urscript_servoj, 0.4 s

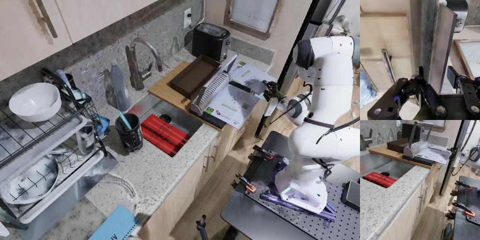R joints -54 41 -16 -135 142 86 -80, 357 -501 156, 89 -46 1, -1 0 100, 46. Camera 157 654 1074, 38 -52 -77, -81 -59 0
servoj([-0.9362, 0.7193, -0.2841, -2.3488, 2.4851, 1.5006, -1.4009])
rq_move(123)

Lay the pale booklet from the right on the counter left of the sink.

servoj([-0.9340, 0.7217, -0.2762, -2.3527, 2.5161, 1.5207, -1.4136])
rq_move(125)
